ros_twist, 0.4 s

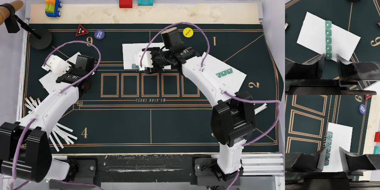R 451 -9 41, 7 75 -66, 96 13 25, 50. L 380 303 30, 33 59 -74, 88 -48 1, 42. Camera 209 17 813, 12 -1 -99, -1 -100 1

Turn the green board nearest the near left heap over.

right_twist: {linear: {x: -0.050, y: 0.049, z: 0.022}, angular: {x: 0.24, y: -0.50, z: 0.34}}
right_gripper: {position: 0.050}
left_twist: {linear: {x: 0.000, y: -0.001, z: 0.001}, angular: {x: -0.01, y: 0.00, z: 0.00}}
left_gripper: {position: 0.024}
